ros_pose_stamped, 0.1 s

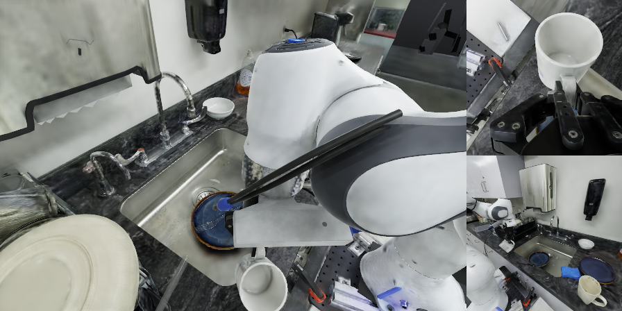R 275 244 131, -7 9 -99, 79 62 0, 16. Camera 206 450 533, 43 -63 -65, -80 -60 5
pose: {position: {x: 0.2748, y: 0.2440, z: 0.1309}, orientation: {x: -0.436, y: -0.898, z: -0.024, w: 0.053}}
gripper: {position: 0.0155}

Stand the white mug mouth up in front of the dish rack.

pose: {position: {x: 0.2863, y: 0.2825, z: 0.1161}, orientation: {x: -0.435, y: -0.877, z: -0.094, w: 0.182}}
gripper: {position: 0.0000}
